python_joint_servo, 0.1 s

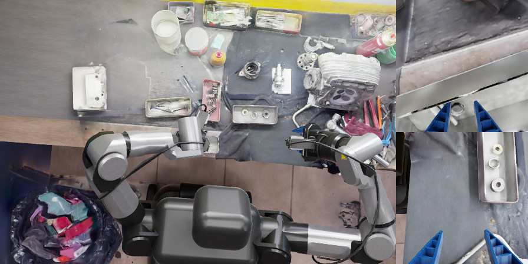R joints 43 -106 -67 -112 51 -81 22, 307 -288 133, 11 41 -91, 99 4 14, 45. L joints 45 165 71 -121 -57 -58 -152, 262 65 31, -1 -1 -100, -27 -96 1, 24. Camera 246 44 1403, 4 0 -100, 8 -100 0
right.servo_j([0.743, -1.857, -1.166, -1.953, 0.886, -1.406, 0.377])
right.gripper.move(0.045)
left.servo_j([0.785, 2.880, 1.245, -2.112, -0.991, -1.013, -2.653])
left.gripper.move(0.024)

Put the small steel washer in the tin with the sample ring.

left.servo_j([0.750, 2.912, 1.174, -2.120, -0.983, -0.955, -2.642])
left.gripper.move(0.023)
